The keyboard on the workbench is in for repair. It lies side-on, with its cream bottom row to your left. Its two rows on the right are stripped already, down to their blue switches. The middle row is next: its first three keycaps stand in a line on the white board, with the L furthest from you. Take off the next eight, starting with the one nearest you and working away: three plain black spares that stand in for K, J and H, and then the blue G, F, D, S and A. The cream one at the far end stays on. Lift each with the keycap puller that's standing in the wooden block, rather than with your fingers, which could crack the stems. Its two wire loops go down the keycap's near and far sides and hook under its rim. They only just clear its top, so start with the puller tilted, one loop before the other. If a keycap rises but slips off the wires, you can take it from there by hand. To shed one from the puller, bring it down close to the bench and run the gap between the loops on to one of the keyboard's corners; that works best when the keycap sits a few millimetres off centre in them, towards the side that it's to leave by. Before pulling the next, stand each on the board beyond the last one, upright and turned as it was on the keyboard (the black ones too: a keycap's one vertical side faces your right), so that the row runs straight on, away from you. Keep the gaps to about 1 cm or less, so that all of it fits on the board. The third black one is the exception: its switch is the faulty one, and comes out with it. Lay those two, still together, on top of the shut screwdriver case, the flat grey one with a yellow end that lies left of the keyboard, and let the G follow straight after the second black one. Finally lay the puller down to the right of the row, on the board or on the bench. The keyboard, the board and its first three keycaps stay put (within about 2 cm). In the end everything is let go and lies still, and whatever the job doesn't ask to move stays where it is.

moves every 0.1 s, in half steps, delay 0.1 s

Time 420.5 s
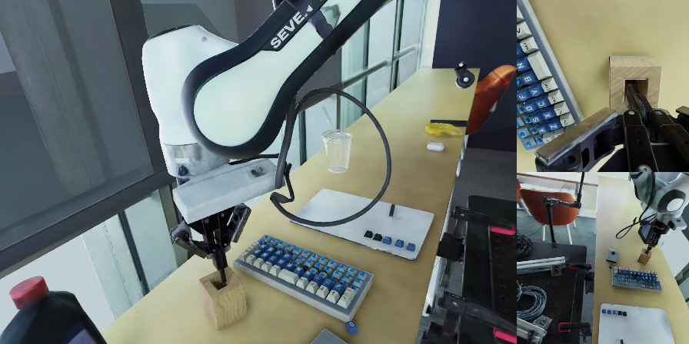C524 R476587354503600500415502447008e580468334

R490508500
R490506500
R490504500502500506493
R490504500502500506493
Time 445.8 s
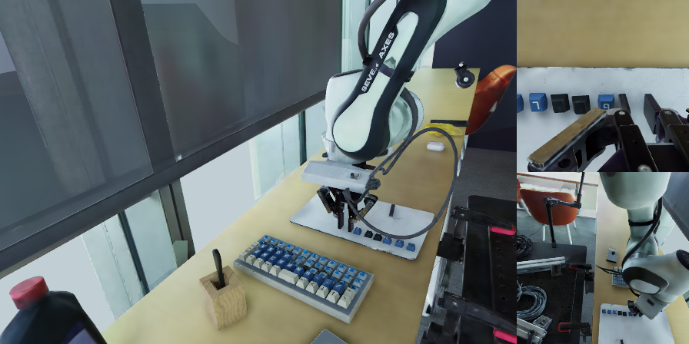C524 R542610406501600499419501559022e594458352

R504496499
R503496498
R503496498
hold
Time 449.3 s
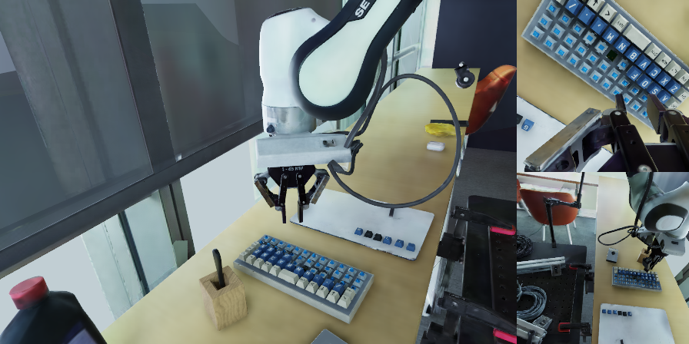C524 R506582377498600500400498494028e595447338

R445480465498462494500
R440480461498460494500
R436480459500458493500
R440488466500462493500
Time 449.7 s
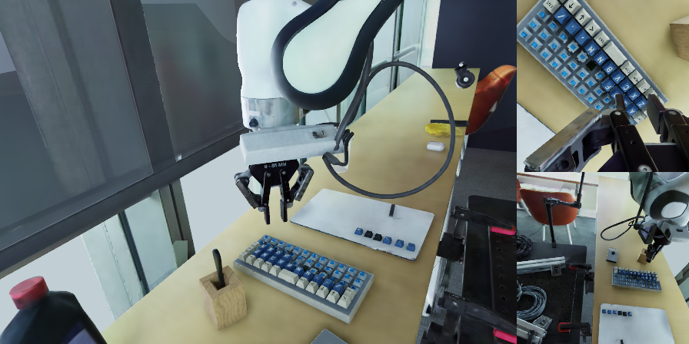C524 R498577370497600500403497476028e594448337

R435488462500460493500
R430490458501458494500
R435494465499462496500
R435502465498468494500
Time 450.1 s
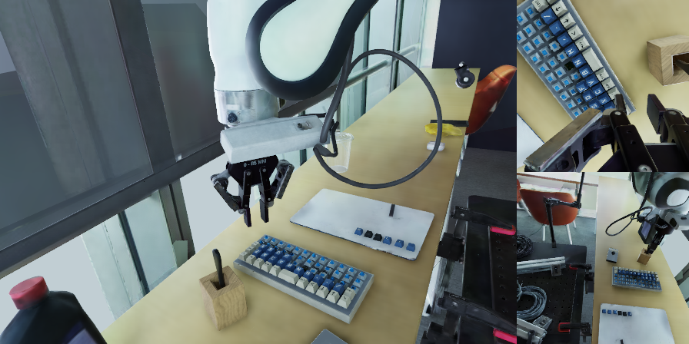C524 R490573363497600500409498459028e592450335

R440510469498476494500
R444514475500480493500
R451518478501482494500
R464518486501486494500
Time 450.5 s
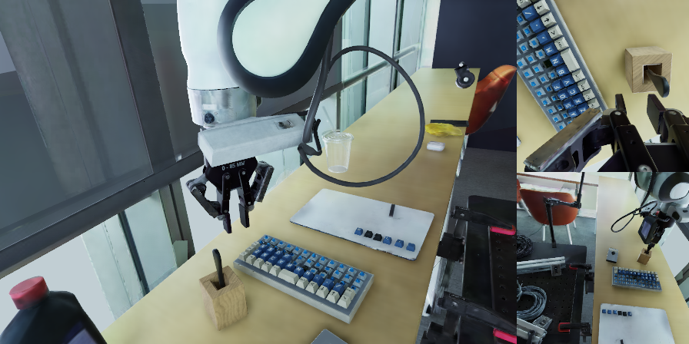C524 R484571358497600500413498452028e589452334

R469520490500490493500
R473520492500492493500
R474520494498494494500
R476520493499494496500
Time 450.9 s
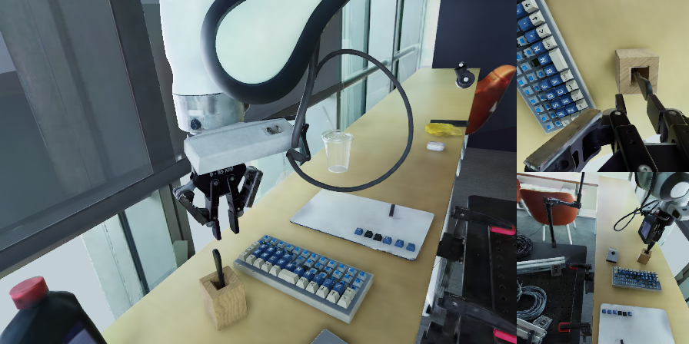C524 R479572355498600500414498449028e587455333

R477522491499494496500
R479520490501494494500
R479520490500494493500
R484518494500496493500
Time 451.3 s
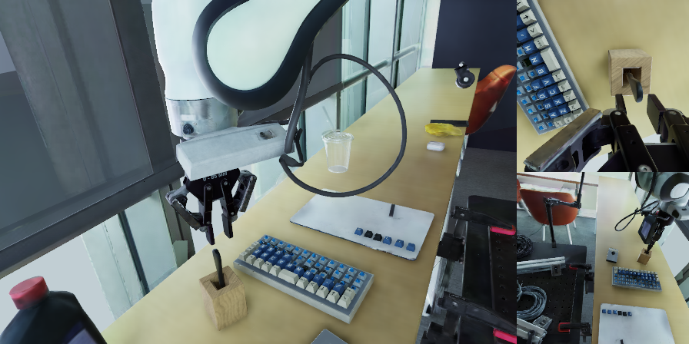C524 R477573354497600500414498448028e585457333

R487516499501496494500
R491516501501496494500
R494514502501498494500
R494514502501498494500
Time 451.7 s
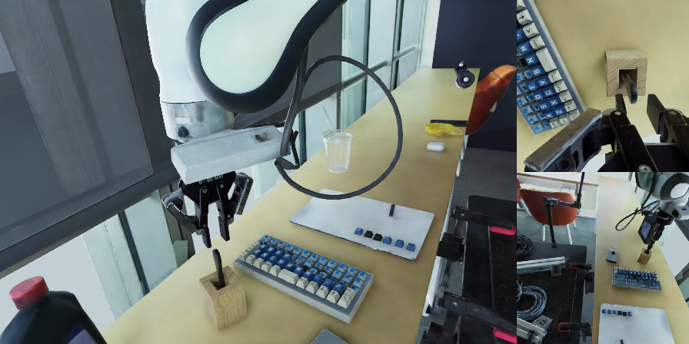C524 R476574353498600500415498448028e584458333

R494514502501498494500
R494512502
R493510505
R496504505
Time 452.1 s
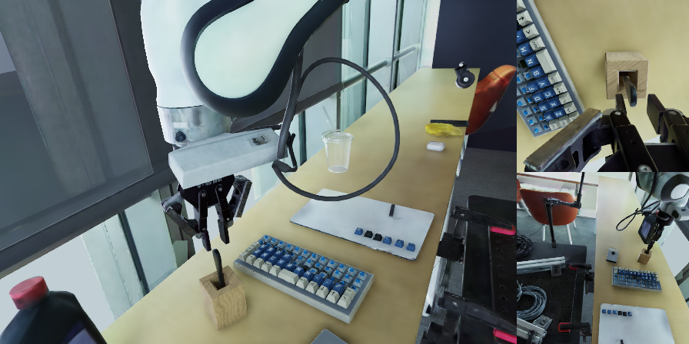C524 R476575353500600500415499448028e583460333

R498500504
R499496503
R503496501
R503496501
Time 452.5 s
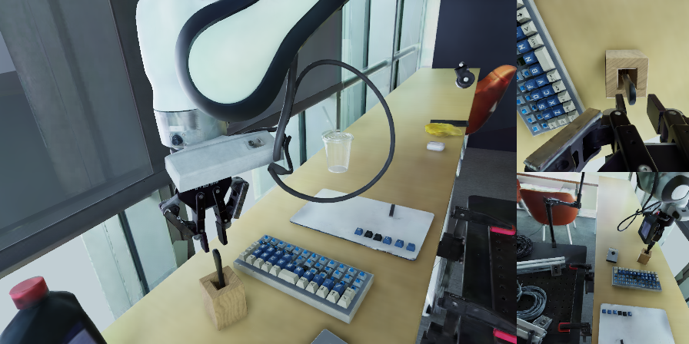C524 R475576353500600500415500447028e583461333

R504498499
R504498499
R504498499
R503498498
R503498498
R503498498
R503498498
R503498498
R503498498
R503498498
R504498499
R504498499
R503510498
R503522498500504500500
R502538499
R497546499
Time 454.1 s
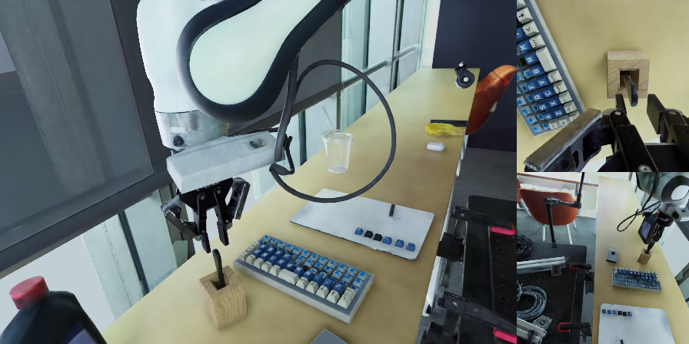C524 R476577353501600500415501447028e582462333

R493550500
R486546500
R484544501499504506500
R482538502499504506500
